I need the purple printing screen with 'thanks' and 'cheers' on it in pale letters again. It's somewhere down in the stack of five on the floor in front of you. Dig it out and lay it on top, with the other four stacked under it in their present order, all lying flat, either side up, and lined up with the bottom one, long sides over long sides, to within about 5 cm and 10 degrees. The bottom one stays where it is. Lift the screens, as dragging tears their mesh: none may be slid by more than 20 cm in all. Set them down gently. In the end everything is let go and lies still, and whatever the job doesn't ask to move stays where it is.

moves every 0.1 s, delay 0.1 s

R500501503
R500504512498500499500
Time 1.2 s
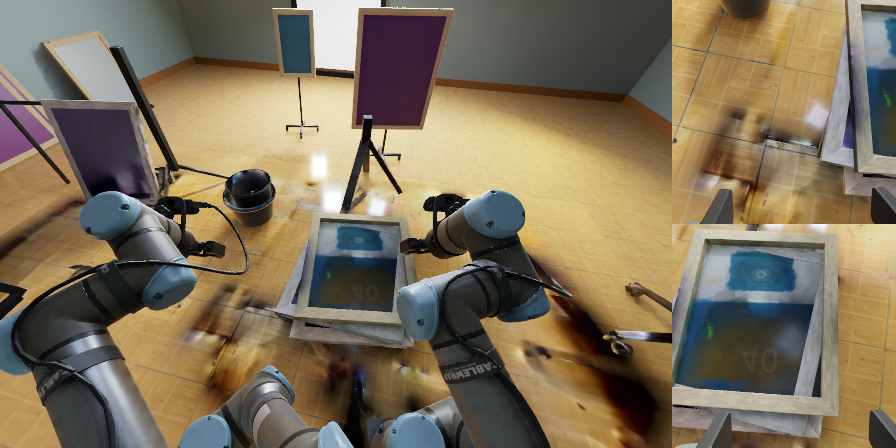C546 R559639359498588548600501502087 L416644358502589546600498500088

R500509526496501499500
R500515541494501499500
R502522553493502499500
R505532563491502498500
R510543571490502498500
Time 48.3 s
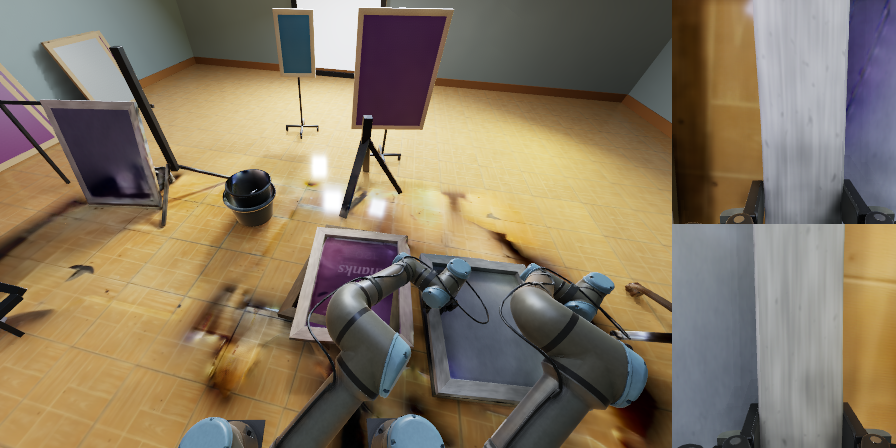C546 R722769368500600501600501491051 L609769380500600500599500487051

R499509499 L500509498
R499509499 L500509498
R499510499 L500509497
R499508499 L500508497
R499507499 L500508498
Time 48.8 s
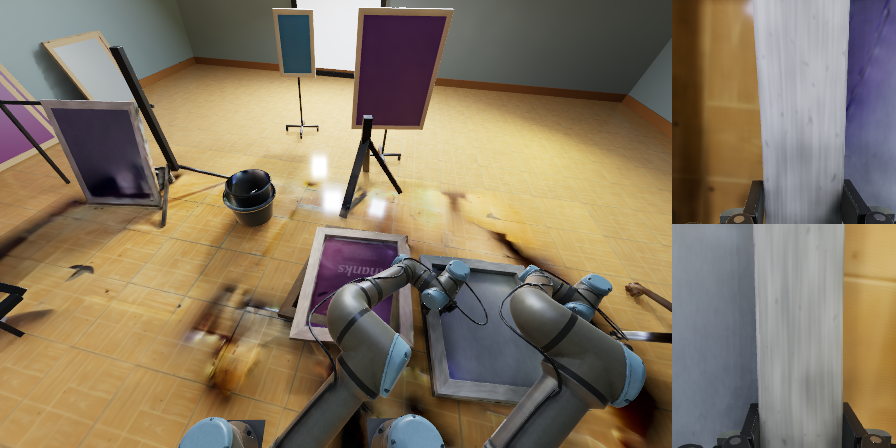C546 R723772368500600501600501491051 L609772380500600500599500487051

R500506499 L501507498
R499507499 L500507497
R499507499 L500507497
R499507498 L500507497
R499507498 L500507498
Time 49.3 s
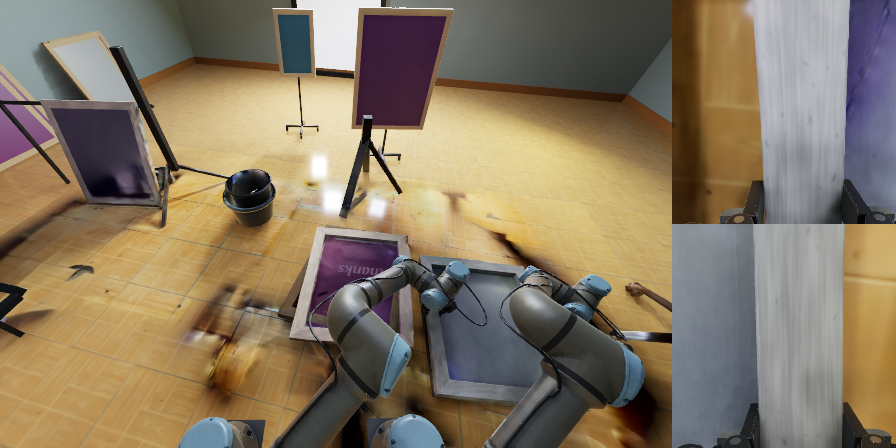C546 R723773368500600501600500491051 L609773380500600500599500488051

R499506499 L501506498
R499507499 L500506498
R499507498 L500507497
R499507498 L500506497
R499506499 L501506498
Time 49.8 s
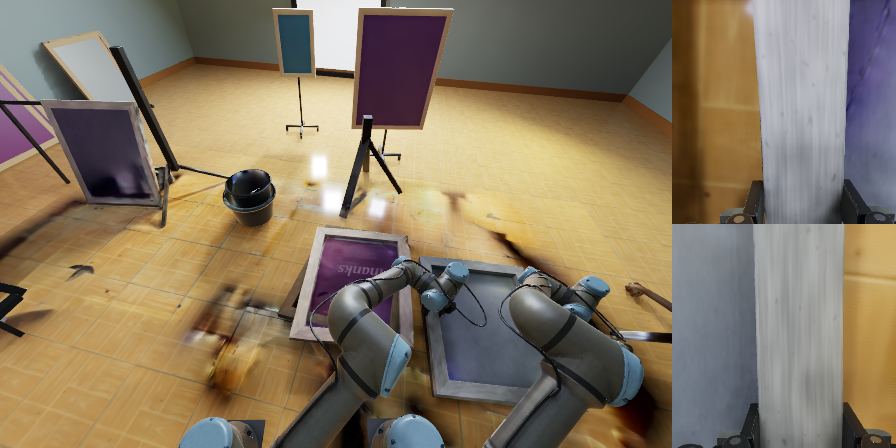C546 R723774368500600501600500491051 L609775380500600500599500488051

R499507499 L500507498
R499506499 L500506498
R499505499 L500504497
R499504499 L500504498
R499504499 L500503498
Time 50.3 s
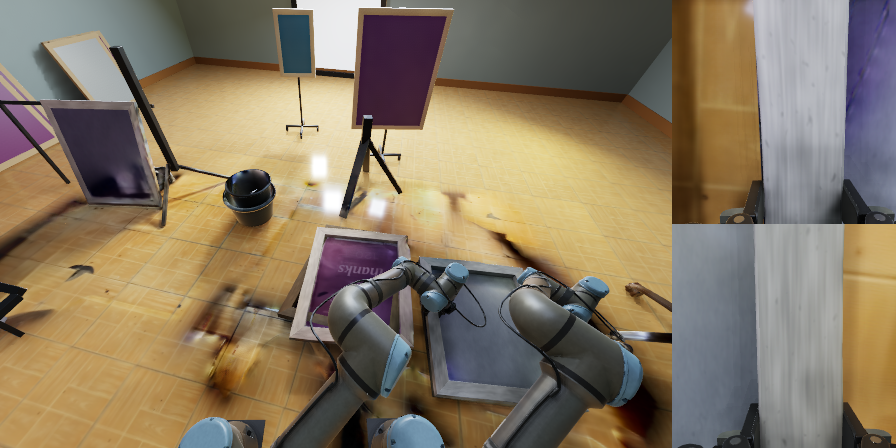C546 R723775368500600501600500491051 L609775380500600500599500488051

R499503499 L500503498
R499503499 L500502498
R499502499 L500502498
L500501499
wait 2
R499501500500500500537 L500500499500499500537
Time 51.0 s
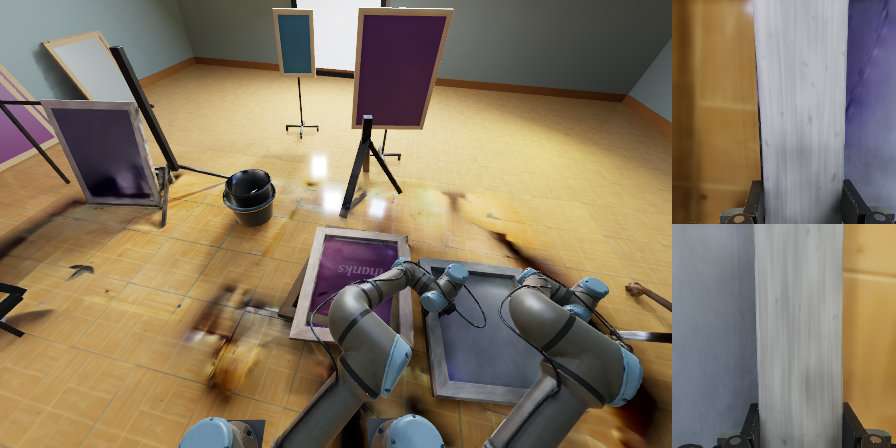C546 R723776368500600500600501491051 L609776380500600500599500488051

R499501500500500500537 L500500499500499500537
R499501500500500500537 L500500499500500500537
R500500500499500500529 L500499502500500500529
R500499500499500500516 L499499502500500500516
L499499502
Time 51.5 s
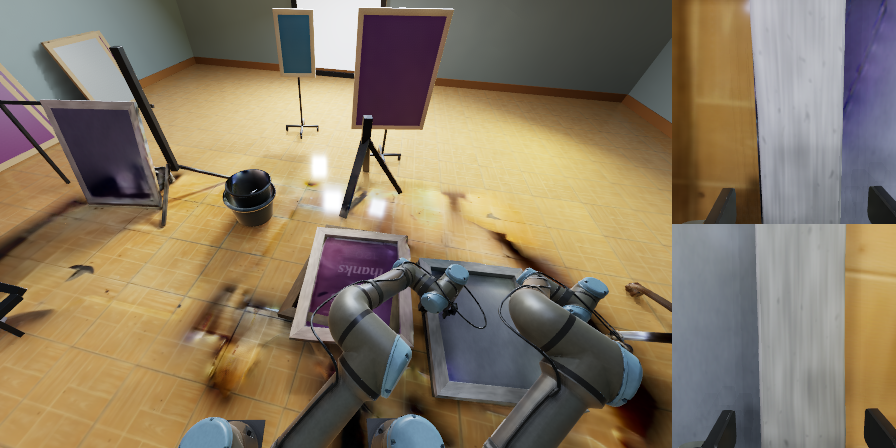C546 R723776368499600500600501491085 L609776379500600499599500488086

R500494500 L499494501
R501488500 L500487501
R501482500 L500481501
R501480500 L501480501
R501479500 L500481501
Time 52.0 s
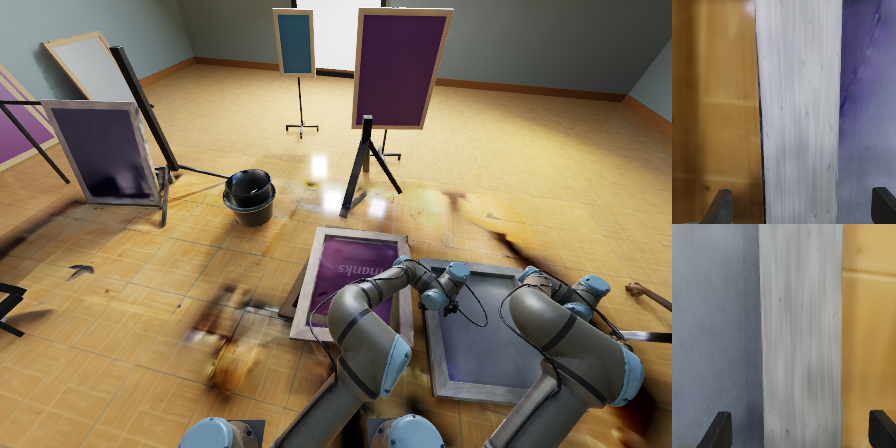C546 R722773368499600500600501491087 L609772379500600499599500488088

R501480500 L500481501
R501484500 L501484501
R501485500 L501484501
R501484500 L501484501
R501480501 L501481501
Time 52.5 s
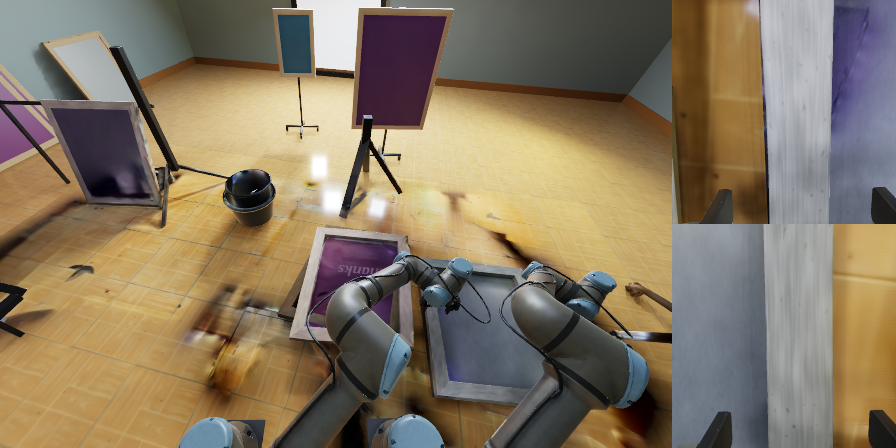C546 R722766368499600500600501491087 L609766379500600499599500488088

R501480500 L501481501
R501480501 L501480501
R501480501 L501480501
R501484501 L501484501
R501490500 L500491501
